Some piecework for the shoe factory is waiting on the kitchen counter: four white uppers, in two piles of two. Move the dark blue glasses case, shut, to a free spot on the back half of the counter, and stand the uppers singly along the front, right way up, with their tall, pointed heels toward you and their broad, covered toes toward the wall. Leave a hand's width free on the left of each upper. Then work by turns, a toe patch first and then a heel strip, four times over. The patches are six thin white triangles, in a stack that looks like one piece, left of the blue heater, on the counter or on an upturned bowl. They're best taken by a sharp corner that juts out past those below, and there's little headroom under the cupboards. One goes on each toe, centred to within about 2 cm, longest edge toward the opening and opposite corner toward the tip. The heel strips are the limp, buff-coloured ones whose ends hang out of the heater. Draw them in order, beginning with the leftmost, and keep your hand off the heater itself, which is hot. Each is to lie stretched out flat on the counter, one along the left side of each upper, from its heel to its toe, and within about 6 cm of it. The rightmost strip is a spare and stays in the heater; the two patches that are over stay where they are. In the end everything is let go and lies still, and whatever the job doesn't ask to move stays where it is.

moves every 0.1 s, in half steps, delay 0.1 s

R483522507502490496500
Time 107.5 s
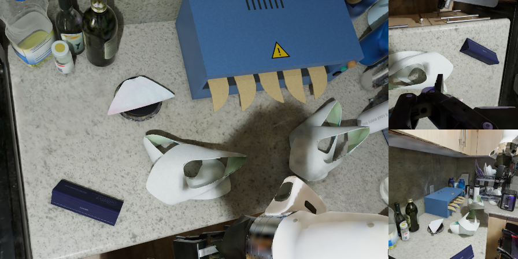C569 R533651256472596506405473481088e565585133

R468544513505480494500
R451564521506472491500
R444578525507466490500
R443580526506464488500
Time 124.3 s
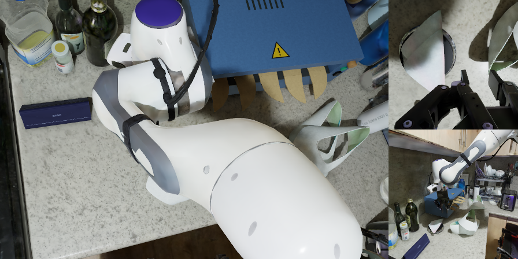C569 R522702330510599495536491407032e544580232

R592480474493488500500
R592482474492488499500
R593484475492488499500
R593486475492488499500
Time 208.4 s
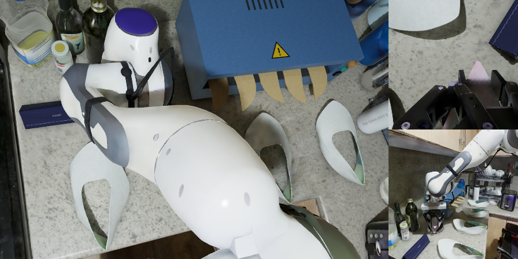C569 R493720328490599488433502574037e533590241

R454494412504506502490
R457494413504508502490
R460496413504508502490
R461496415504508502490
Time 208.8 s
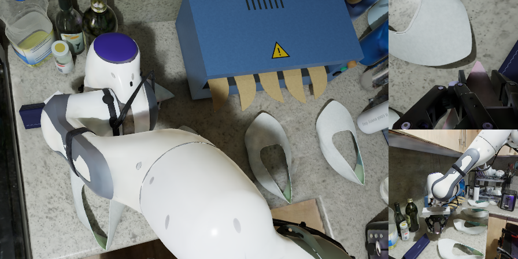C569 R487720315491599488435503576037e532585235

R458496414504508502490
R457496415504508502490
R455494417505508504490
R456498418505508504490
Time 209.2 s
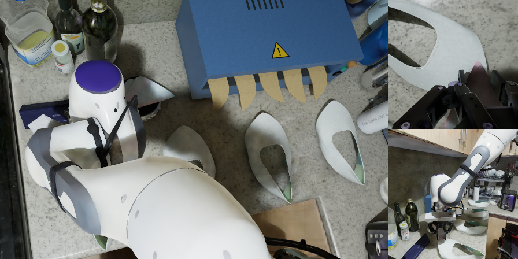C569 R481721303492599488437504578037e531581230

R457500420505508504490
R466524438505508504490
R473546455505506504490
R482552478503504505490
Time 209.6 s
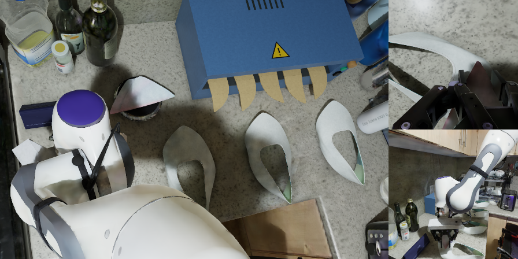C569 R477723291491599489439503579037e530579226

R487550495
R486536508
R484524512
R482514513
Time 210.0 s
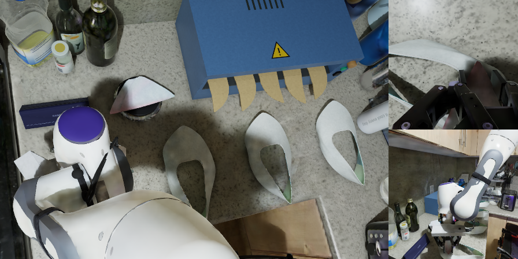C569 R477728289491599489440503580037e528580227

R482508516
R482506516
R483508514
R484508512502500503516
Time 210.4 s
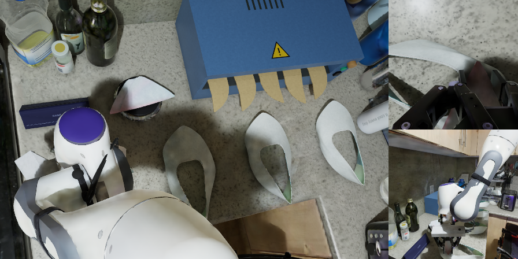C569 R477728290490599490441502581037e528581228

R487508509501498502516
R490506507500498500516
R493502505500498500509
hold
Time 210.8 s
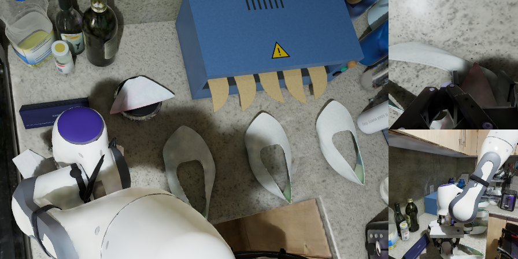C569 R475730291490599491441501581053e527582228

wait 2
R502498496
R503498498
R503498498
R504498499
R498480494
R493460490
R492442489500500500509
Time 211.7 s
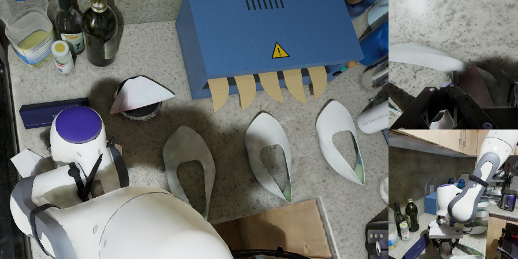C569 R474729291489599491440501580053e527581228

R493426487499502498509
R498418487499502498506
R500418486
R505438487
